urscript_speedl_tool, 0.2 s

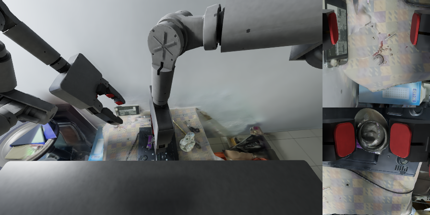R -17 532 205, -6 100 -1, 18 0 -98, 20. L -216 476 336, 31 95 9, 3 8 -100, 106. Base. Head 0 52. Camera 638, 1 79 61, 100 -1 0

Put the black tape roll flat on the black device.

speedl(in_tool([0.021, 0.001, 0.043, 0.01, 0.03, -0.03]), a=5) # right
rq_move(229) # right
speedl(in_tool([0.000, 0.000, 0.000, 0.00, 0.00, 0.00]), a=5) # left
rq_move(0) # left
set_base([0.000, 0.000, 0.00])
set_head([0.00, 0.00])
